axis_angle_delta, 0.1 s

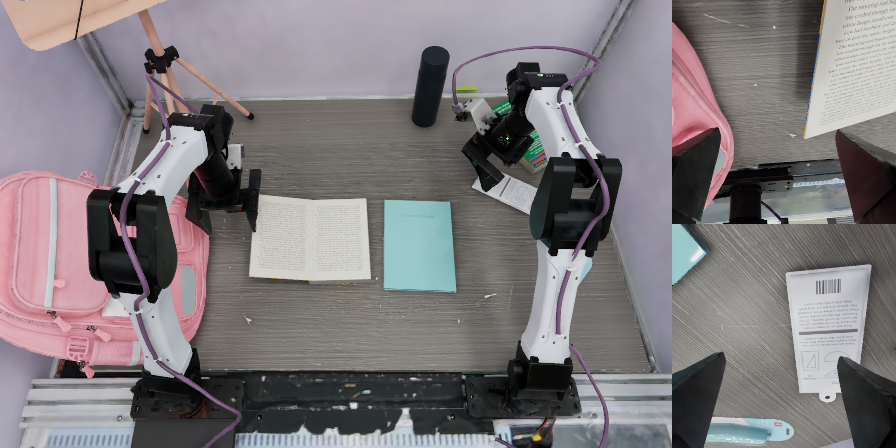R 448 -311 92, 12 23 -97, 77 -64 -6, 85. L 321 241 104, -1 -8 -100, 2 -100 8, 86. Camera -170 11 967, 49 2 -87, 0 -100 -2

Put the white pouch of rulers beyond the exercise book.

right position: 0.4 -3.1 -1.0; rotation: -0.40 -0.24 0.89 6.1; gripper: 8.6
left position: 0.1 0.0 -0.3; rotation: -0.42 0.83 0.36 0.2; gripper: 8.6
